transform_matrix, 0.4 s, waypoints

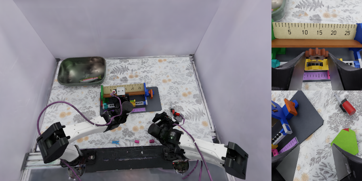R 204 -207 88, 87 -23 -44, -44 -76 -47, 68. L 316 30 160, 95 0 -31, 2 -100 8, 43. Camera -81 -27 966, 48 -3 -88, -4 -100 1
right matrix: 0.227 -0.436 0.871 0.204 -0.604 -0.764 -0.226 -0.207 0.764 -0.475 -0.437 0.088; gripper: 0.068
left matrix: 0.307 0.022 0.951 0.316 0.084 -0.996 -0.004 0.030 0.948 0.081 -0.308 0.160; gripper: 0.043

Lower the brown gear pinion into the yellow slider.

right matrix: 0.225 -0.436 0.871 0.204 -0.604 -0.764 -0.226 -0.207 0.764 -0.475 -0.436 0.088; gripper: 0.069
left matrix: 0.244 0.056 0.968 0.313 0.130 -0.991 0.024 0.028 0.961 0.120 -0.250 0.138; gripper: 0.000
